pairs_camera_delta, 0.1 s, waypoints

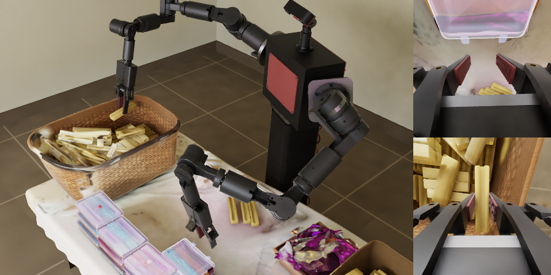R -378 -128 2152, -17 89 43, -73 -40 55, 27. L 2 357 1674, 20 70 69, -66 -43 62, 54. Camera 1313, 0 -83 -56

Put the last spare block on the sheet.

R: position x=+118 y=+53 z=-154 rotation rx=-4.2 ry=-11.7 rz=-11.6 grip=-10 | L: position x=+1 y=+1 z=+0 rotation rx=+0.2 ry=+0.1 rz=-0.1 grip=+2
